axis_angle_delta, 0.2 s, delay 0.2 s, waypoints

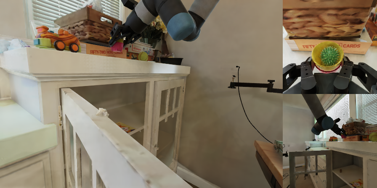R 794 -24 447, 80 -20 -57, -25 -97 0, 52. Camera 446 502 352, 39 -90 -19, -91 -40 5

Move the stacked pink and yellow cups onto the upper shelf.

position: -3.6 0.6 0.0; rotation: -0.84 0.04 -0.55 0.3; gripper: 1.2
